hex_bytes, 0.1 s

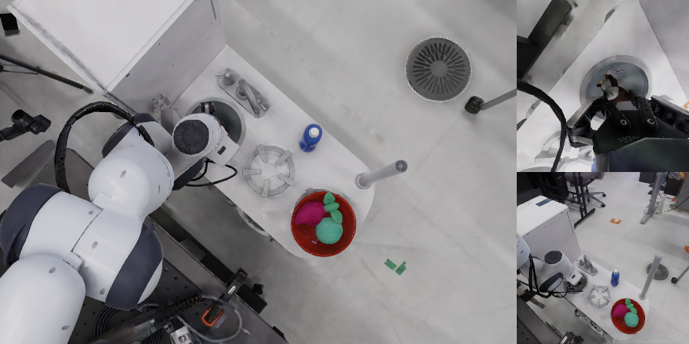R -119 1287 198, 3 98 20, -6 -20 98, 52. Camera 1289, 0 100 7, 100 0 0

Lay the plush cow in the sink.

8007FA81E800800800DB9
